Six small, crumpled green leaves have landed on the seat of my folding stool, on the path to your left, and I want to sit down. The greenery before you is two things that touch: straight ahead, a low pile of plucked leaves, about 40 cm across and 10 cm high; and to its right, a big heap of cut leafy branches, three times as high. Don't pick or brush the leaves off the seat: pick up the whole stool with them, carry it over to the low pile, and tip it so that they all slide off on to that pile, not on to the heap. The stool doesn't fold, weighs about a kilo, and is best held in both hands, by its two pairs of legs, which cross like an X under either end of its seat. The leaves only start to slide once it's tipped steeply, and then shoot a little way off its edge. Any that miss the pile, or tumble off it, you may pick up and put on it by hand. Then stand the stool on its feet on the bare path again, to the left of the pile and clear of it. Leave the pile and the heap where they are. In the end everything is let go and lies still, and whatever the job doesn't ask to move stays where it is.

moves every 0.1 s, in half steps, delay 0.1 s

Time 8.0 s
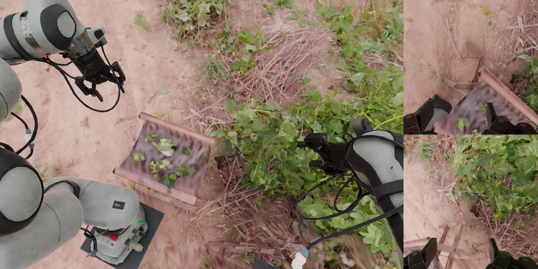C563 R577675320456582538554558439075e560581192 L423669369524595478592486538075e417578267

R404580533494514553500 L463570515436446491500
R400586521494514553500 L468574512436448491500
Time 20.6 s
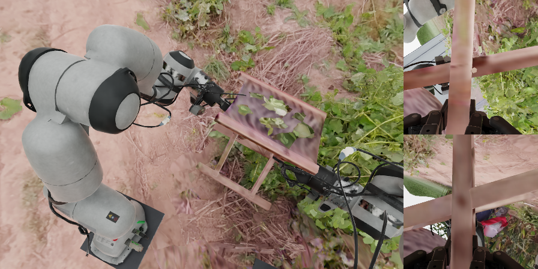C563 R559680322423515562445534424030e569577216 L538683352576522439520581555030e445588316

R594460443487508509490 L607494437479504500490
R579460449490506507490 L591490441482504500490
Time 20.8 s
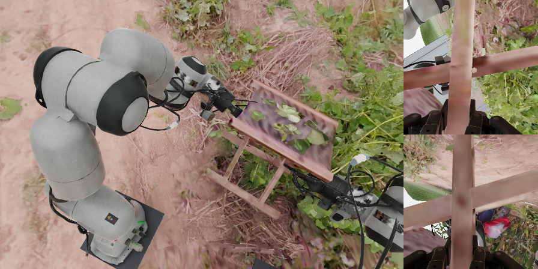C563 R569681314425516564442529424030e569577214 L549685345574520436520584550030e449590317

R563458460492506506490 L574486452484502499490
R553456467494504506490 L564484459486502499490
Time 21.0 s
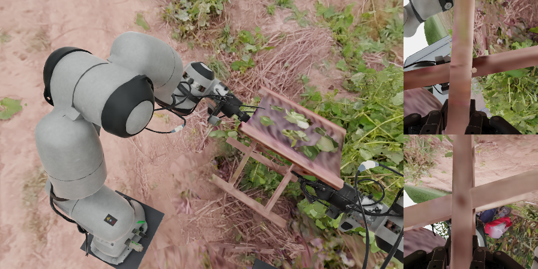C563 R574682309425517564440525424030e570577212 L554687340573519434519586547030e452591317

R539454484495504503490 L549480476489500497490
R529452496 L537476489491500496490
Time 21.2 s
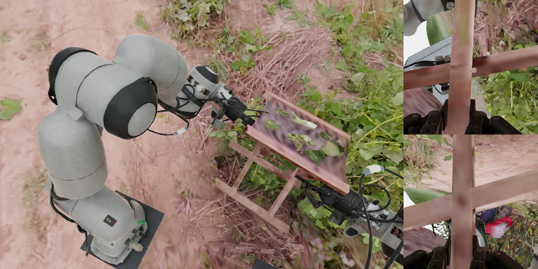C563 R577682306426517565439523424030e570577212 L557688337572519433519588545030e453591317

R522452507 L530474497493498495490
R519452510 L528472501494498494490
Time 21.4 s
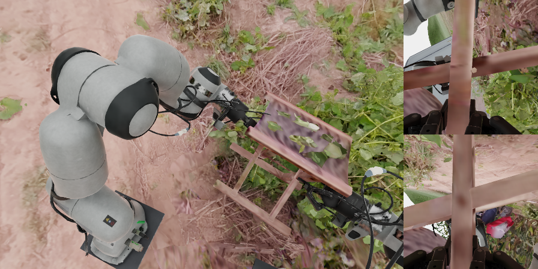C563 R577682305426518565439522424030e570577211 L558688336572519433518588544030e454591317

R518452509 L525472500494498494490
R518452509 L525472500494498494490
R518452509 L525472500494498494490
R518452509 L526472502494498494490
R513480507489502506490 L520508494482498500490
R508508502479504511490 L513544486472500506490
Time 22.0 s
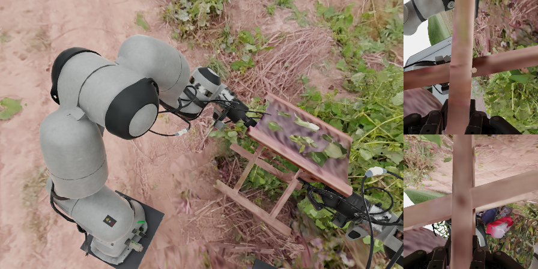C563 R577682305426518565439521424030e570577211 L558688336571518433518588543030e454592318

R509538509468504517490 L513582491463500511490
R515562519465502519490 L517606498457500514490
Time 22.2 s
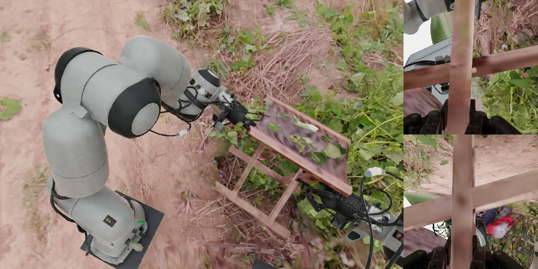C563 R577685304426519564438516423030e570577212 L557692335571517431516591538030e455593319

R523572531466500521490 L521614505457498514490
R529576541466500521490 L525614514460496514490
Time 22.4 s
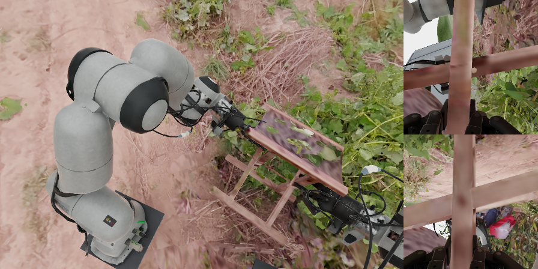C563 R576691302425522563437506423030e573578217 L556700333570513429512595529030e458598324

R536564555468498521490 L530596527464494517490
R541552564469498523490 L534580534465494516490
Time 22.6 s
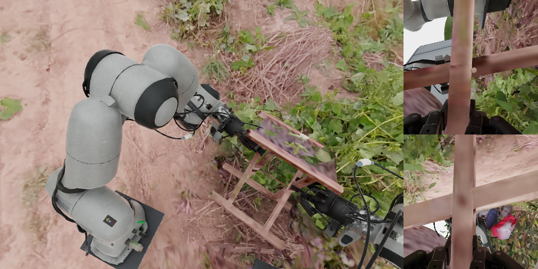C563 R576698302425524561436496423030e578579225 L556710331569510428507598520030e462605330

R549530576472498524490 L540556546468494517490
R556516584474498523490 L546540553467494515490
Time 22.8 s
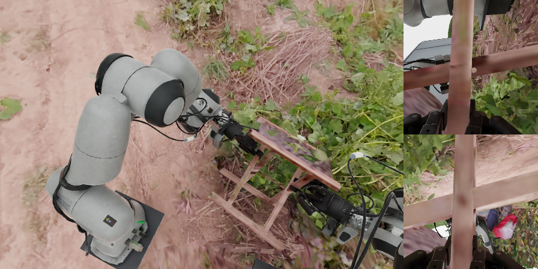C563 R578705304423525559437486424030e583581234 L557717332569508428501599512030e465611334

R557496585474498523490 L547518554467494515490
R555480586473498521490 L543502552467494515490
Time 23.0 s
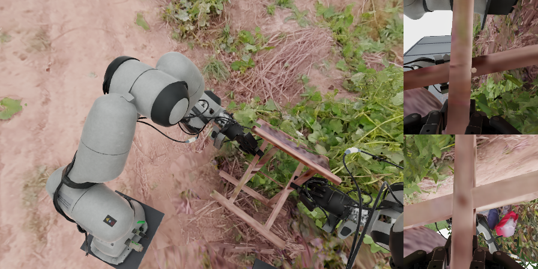C563 R580708307422525557438477425030e586584241 L559721335569507428495600505030e467616337

R550462582471498522490 L540482546467494515490
R548450578471498522490 L536470542467494515490
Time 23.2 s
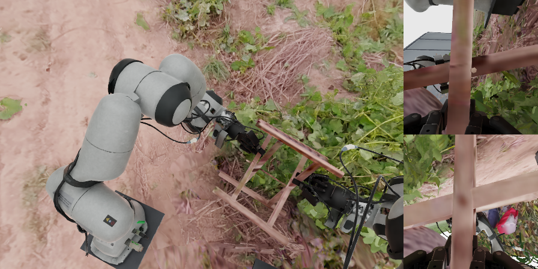C563 R583709310420524555439470426030e588586245 L560723337569506428491600500030e467619338

R547432575469498523490 L532452535464494517490
R546420569467496524490 L531438529461494516490
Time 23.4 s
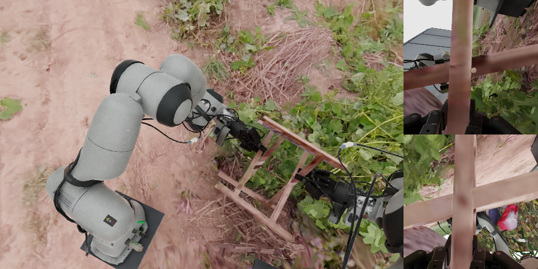C563 R585707315419523553442459430030e589587248 L562722340569504428484598490030e468621339

R547410568463494524490 L529426525457494518490
R547406568461494525490 L530418523457494518490
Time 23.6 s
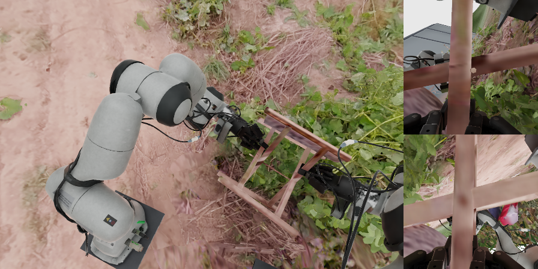C563 R588703318417522552445449434030e589588248 L563719342570502428478596481030e467622340

R547400568459492524490 L529408525458494520490
R546396569459492526490 L527400526458494523490
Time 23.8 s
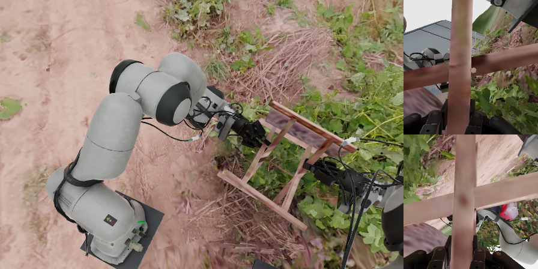C563 R590699321416521550449439439029e589588248 L565715343570498429472591470030e467621340

R528398553480490513490 L517396523481494510490
R508400536499490498490 L503396519501494497490
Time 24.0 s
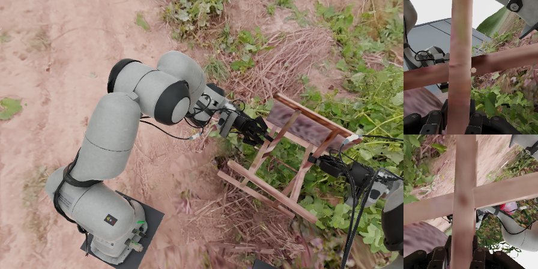C563 R593693325414519548453431445029e589588249 L566710345571496430467586462030e466620339

R479398525519490485490 L481392519523492483490
R455390517531490477490 L463382520535492477490
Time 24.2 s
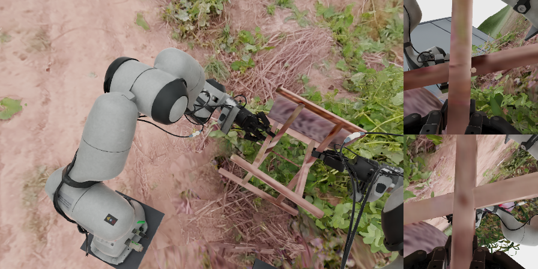C563 R594688327413518547455431443029e588587248 L567705347571496430467586462030e465617338

R426386519541490471490 L437376527546492471490
R407390520547492468490 L418378532551492468490
